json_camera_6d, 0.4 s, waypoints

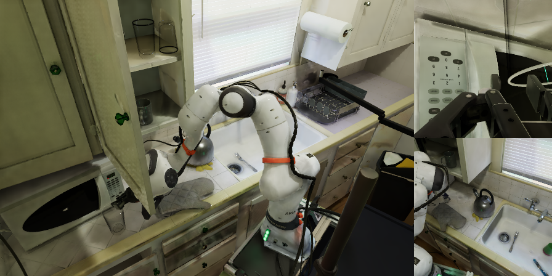R -389 274 1223, -76 38 53, -34 47 -81, 35. Camera 1105, 0 -79 -61
{"arm": {"position": [-0.389, 0.274, 1.223], "rotation": [0.562, 0.794, 0.230, -0.337, 0.474, -0.814], "gripper": 0.035}}

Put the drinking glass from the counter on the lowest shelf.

{"arm": {"position": [-0.395, 0.285, 1.233], "rotation": [0.573, 0.779, 0.254, -0.327, 0.502, -0.801], "gripper": 0.000}}
